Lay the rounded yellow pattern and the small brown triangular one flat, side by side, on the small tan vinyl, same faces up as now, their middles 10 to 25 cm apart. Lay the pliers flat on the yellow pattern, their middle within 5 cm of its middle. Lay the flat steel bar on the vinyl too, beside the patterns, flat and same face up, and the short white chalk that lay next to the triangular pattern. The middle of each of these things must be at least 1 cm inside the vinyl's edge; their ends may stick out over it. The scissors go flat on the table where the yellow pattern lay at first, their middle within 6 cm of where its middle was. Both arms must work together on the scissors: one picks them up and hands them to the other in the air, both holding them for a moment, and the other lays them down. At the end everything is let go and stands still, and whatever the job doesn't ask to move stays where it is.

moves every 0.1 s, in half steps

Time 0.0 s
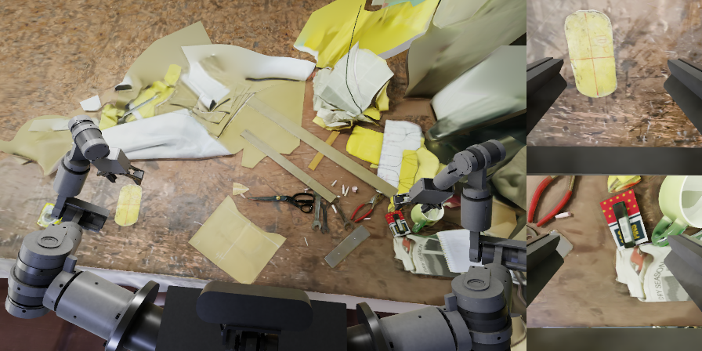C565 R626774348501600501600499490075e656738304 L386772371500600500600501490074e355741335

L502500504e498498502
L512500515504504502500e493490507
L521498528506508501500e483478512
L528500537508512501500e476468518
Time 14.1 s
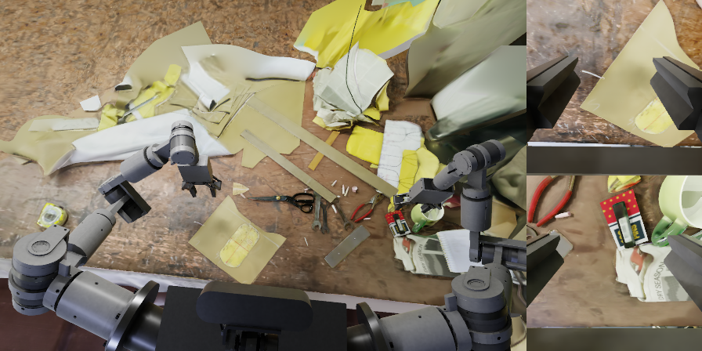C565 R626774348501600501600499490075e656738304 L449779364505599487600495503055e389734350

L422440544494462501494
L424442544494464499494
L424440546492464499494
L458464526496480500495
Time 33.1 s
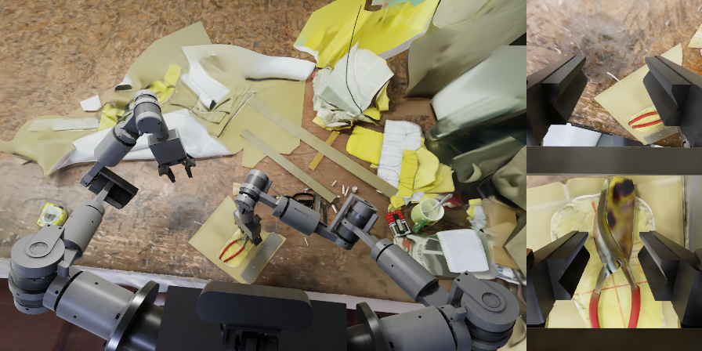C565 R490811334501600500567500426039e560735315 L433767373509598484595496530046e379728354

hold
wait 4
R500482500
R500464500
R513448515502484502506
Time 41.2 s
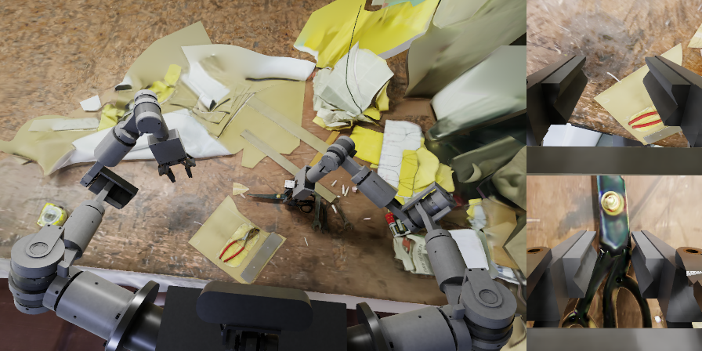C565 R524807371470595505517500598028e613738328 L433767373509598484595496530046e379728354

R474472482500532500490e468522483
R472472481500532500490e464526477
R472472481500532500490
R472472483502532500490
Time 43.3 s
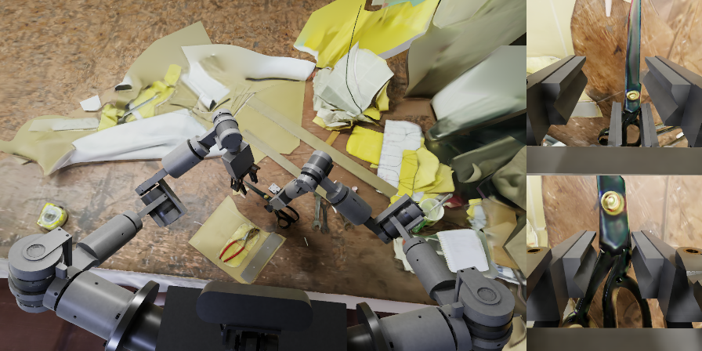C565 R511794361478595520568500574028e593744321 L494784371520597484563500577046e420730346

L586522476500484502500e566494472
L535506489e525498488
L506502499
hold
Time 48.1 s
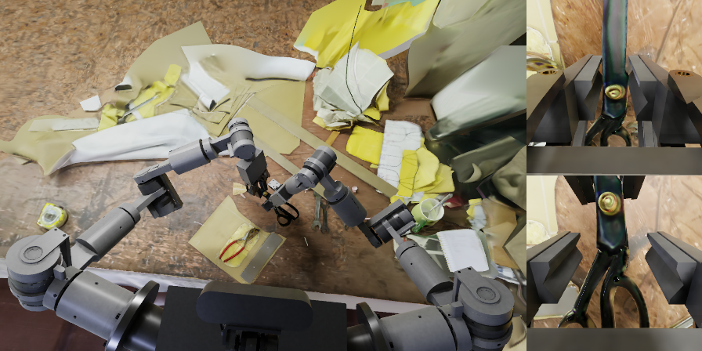C565 R510785361478595521568500574051e586744318 L502786368520597485559500580021e419723351

R505474493
R513446487
R547436489
R582436492
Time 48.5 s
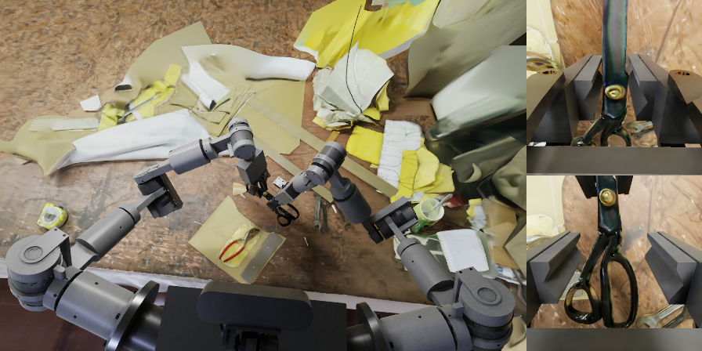C565 R517775359477595521567500574051e587742321 L502786368520597485559500580021e419723351

R594438495
R592438493e536490517
R554464495e517496506
R512494499
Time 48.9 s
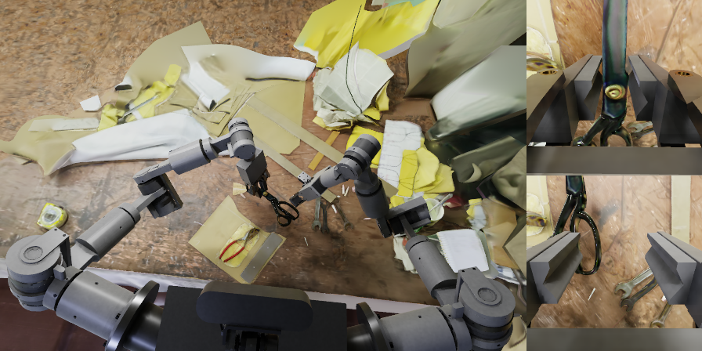C565 R532765358478595521568499573051e594740324 L502786368520597485559500580021e419723351

hold
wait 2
L490504501e494504499
L466512503496504498490e474520499
L433522509492508497490e447536495
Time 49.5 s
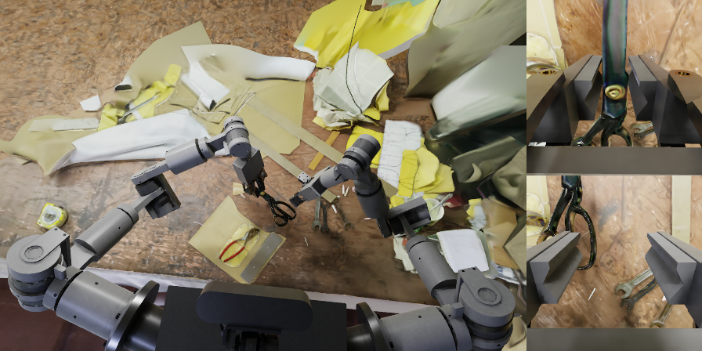C565 R532765358478595521568499573051e594740324 L497788369521596483562501579021e415726351

L395534512489508493490e418554488
L359542514491508491490e393568478
L325548515491508493490e374570466
L300550509493508495490e367566453
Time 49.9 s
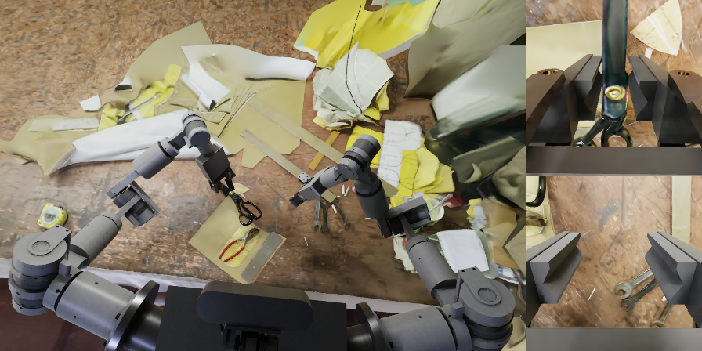C565 R532765358478595521568499573051e594740324 L471795372525594476567501574021e396737347

L275546504497508494490e355560438
L258538495502506498490e352548426
L251528482504506502490e356534420
L254514470507506505490e365518417
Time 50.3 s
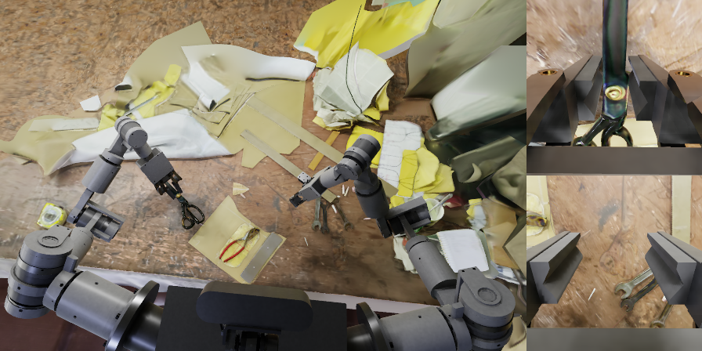C565 R532765358478595521568499573051e594740324 L414802371526594477573497568020e362747331

L263498465507506509490e376504420
L293490458507508511490e397494428
L325482461507504511490e413488436
L374482468505504510490e439486456
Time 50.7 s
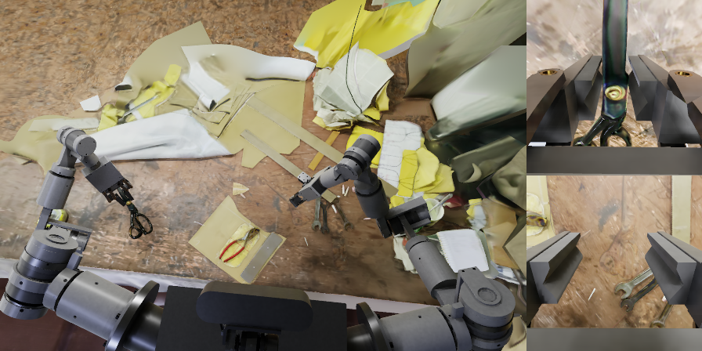C565 R532765358478595521568499573051e594740324 L374799364518597481577498564020e342747316

L424486479503502506490e465490473
L473494491e487496491
L494500497
hold
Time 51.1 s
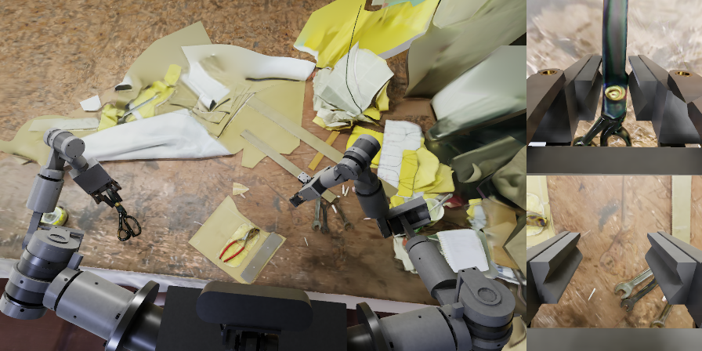C565 R532765358478595521568499573051e594740324 L367798362516597482577499564020e338746313

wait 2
L500508500
L500518500
L500520500
L500520500
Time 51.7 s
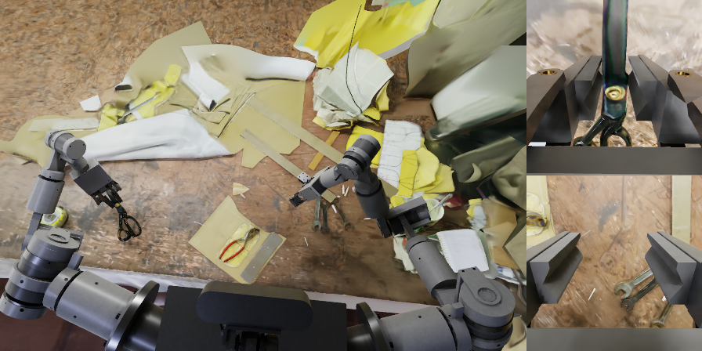C565 R532765358478595521568499573051e594740324 L367801363516597482577499564020e338746312

L500520500
L500520500
L500520498
L500520498
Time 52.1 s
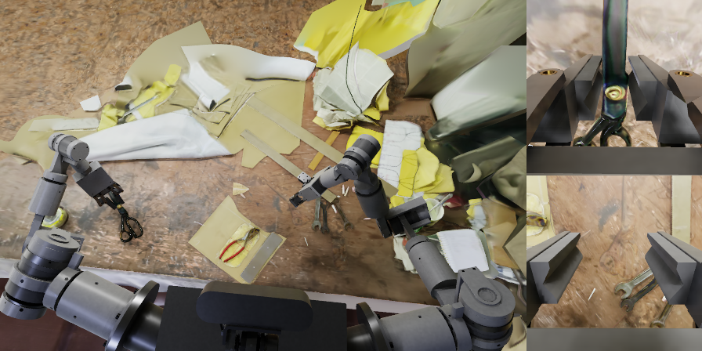C565 R532765358478595521568499573051e594740324 L367805363516597482577499564020e338747311

L500520500
L500520500
L500520500
L500520498
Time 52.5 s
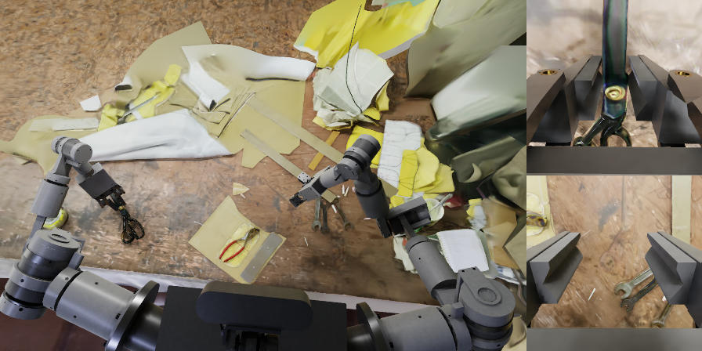C565 R532765358478595521568499573051e594740324 L367809363516597482577499564020e338748310

L500512500
L500506500
L500504500500500500514
L498502500500500500513
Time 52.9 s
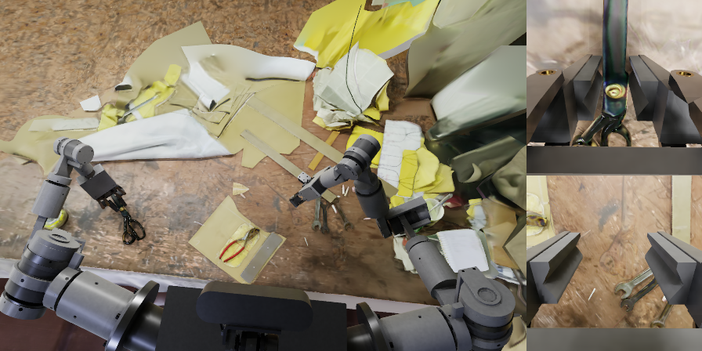C565 R532765358478595521568499573051e594740324 L367811363516597482577499564025e339748309

L500500500500500500510
hold
hold
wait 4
L500476498
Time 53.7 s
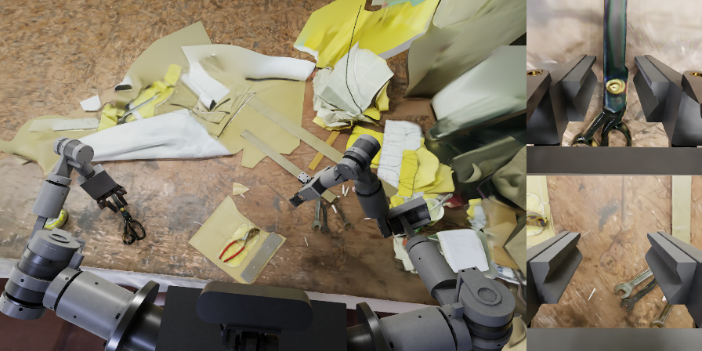C565 R532765358478595521568499573051e594740324 L367810362516597482577499564030e339748310

L500452498
L526430503502502504500
L553416507505502506500
L563412510506504503492
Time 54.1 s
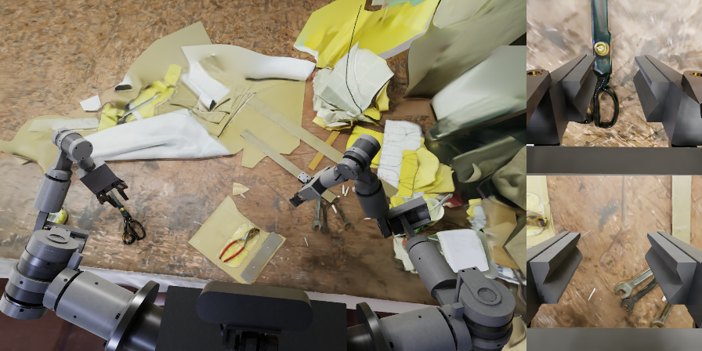C565 R532765358478595521568499573051e594740324 L374794363513598484577500564030e342746317

L565410510508504503492
L561410508509504505494
L561410508507504505500e527462574
L537448506e504468544
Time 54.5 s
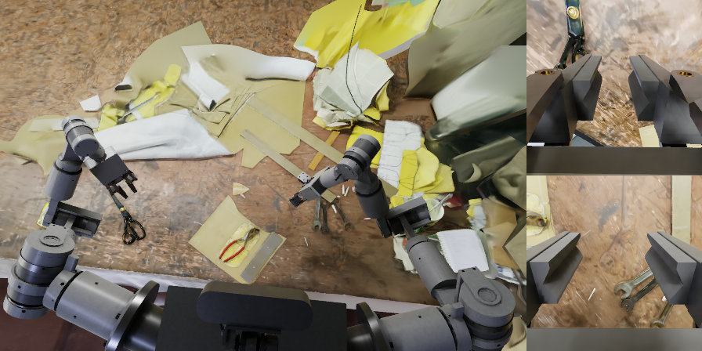C565 R532765358478595521568499573051e594740324 L387777364510599488578500562022e350743330

L511486505
hold
hold
L516508502e508504501
L563526512496498496500e537510512
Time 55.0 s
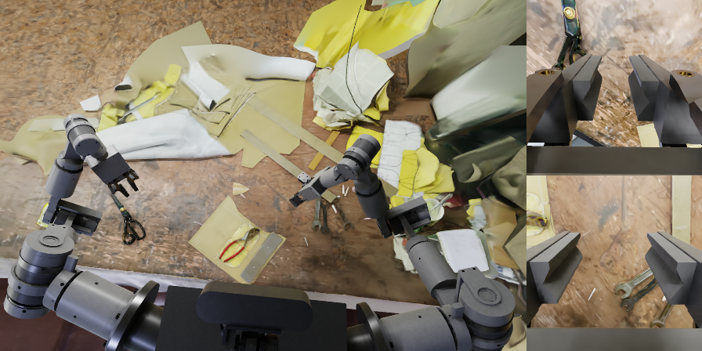C565 R532765358478595521568499573051e594740324 L388777364509599488579500562022e350742331

L623548524491496495500e575514527
L674564529489498495500e608514536
L710574528492500499500e636510539
L729576522498500504500e656500535
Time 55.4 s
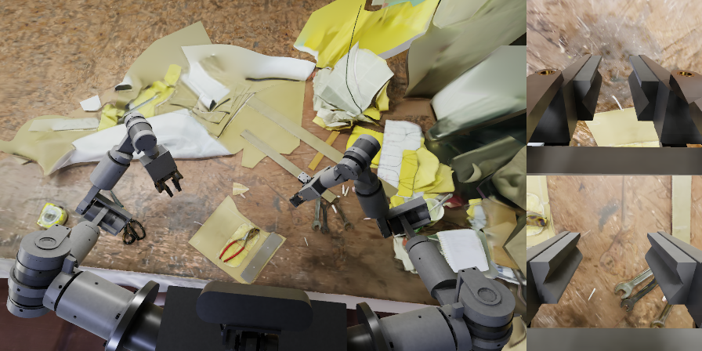C565 R532765358478595521568499573051e594740324 L428792370511598481577503564022e376744339

L732574510505504508500e663490526
L718562509513506511500e662478516
L691550506519508512500e649470506
L655534507523508510500e624468498
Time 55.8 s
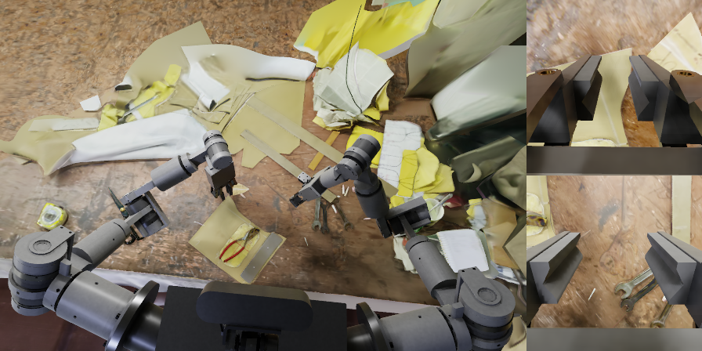C565 R532765358478595521568499573051e594740324 L472805372503600491579503561022e407740342

L617518505521508506500e594474491
L569508505514504503500e556482495
L526502503506502501500e522492498
hold
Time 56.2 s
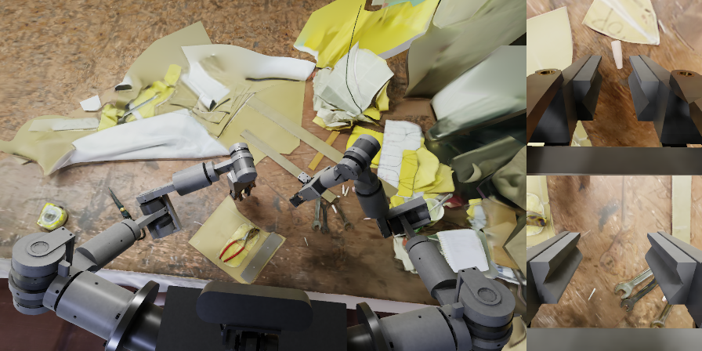C565 R532765358478595521568499573051e594740324 L484807373501600500580500560022e419736341

hold
hold
hold
L502508502
L506516503
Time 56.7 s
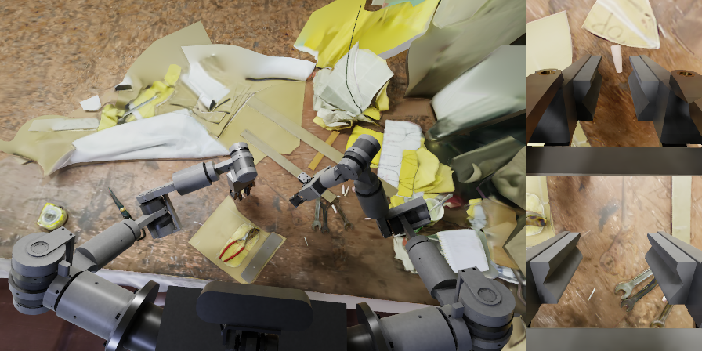C565 R532765358478595521568499573051e594740324 L484808374500600500580500560022e419736341

L504518504
L502518500
L500514500e491492511
L500508500e489488515
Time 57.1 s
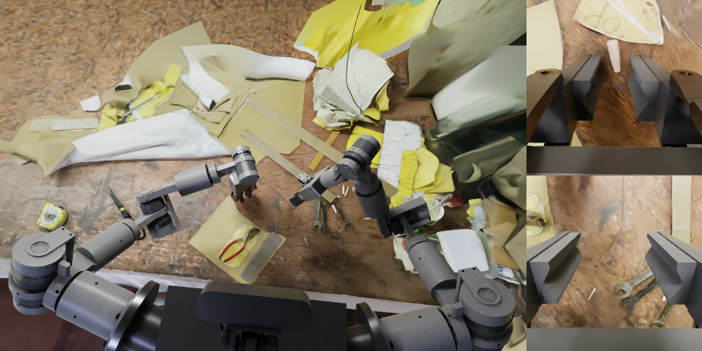C565 R532765358478595521568499573051e594740324 L485812373500600500580500559022e419736341

L498502500500500500495
L500500500500500500495
L500500500500500500491
L500500500500500500492
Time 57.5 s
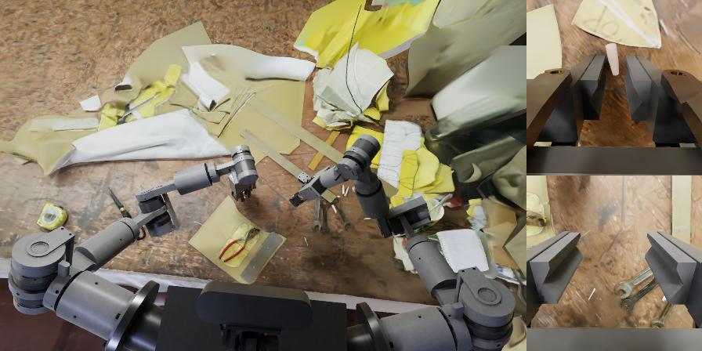C565 R532765358478595521568499573051e594740324 L485812373500600500580500559013e418735342

L500500500500500500493
L500500500500500500495
L500488500500500500495
L500476500500500500495
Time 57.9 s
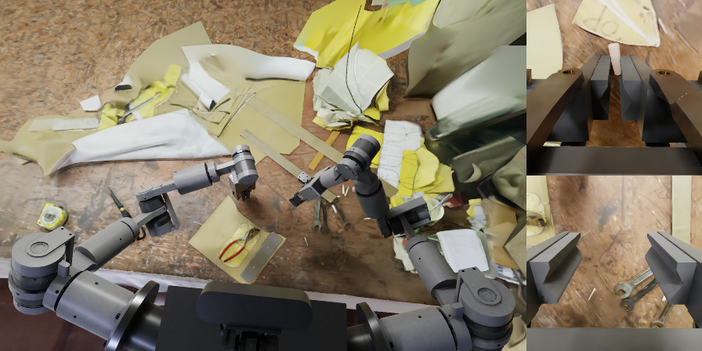C565 R532765358478595521568499573051e594740324 L485810373500600500581500559007e418735343

L490446477500500500495
L479420452500500500495e474492519
L483452470500500500506e479492516
L491488495
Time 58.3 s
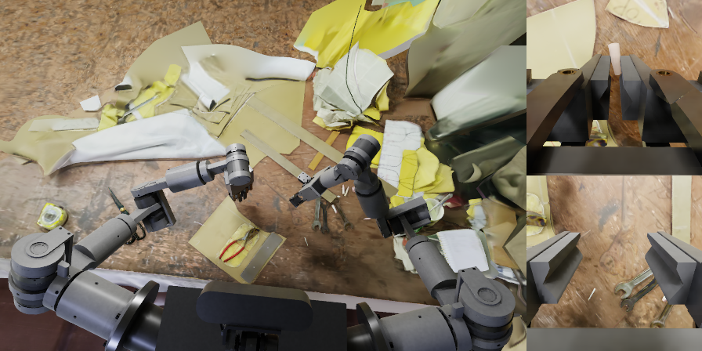C565 R532765358478595521568499573051e594740324 L483799367501600500580499560007e415734345

hold
hold
hold
L492512477e493518487
L469532427500502502500e475558454
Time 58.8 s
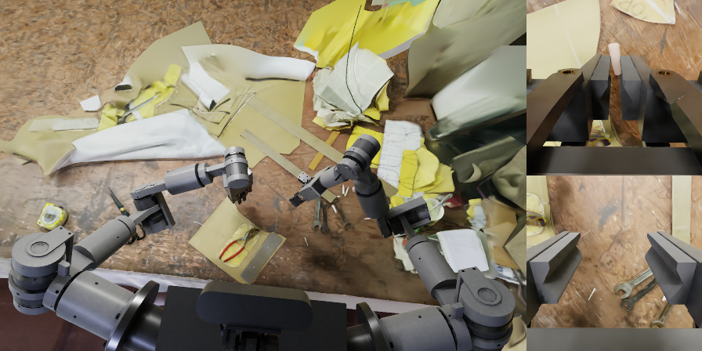C565 R532765358478595521568499573051e594740324 L481800364501600500580499560007e413737343

L451544392e463582427
L459532414498498500500e468566437
L482514460e483530470
L495504492
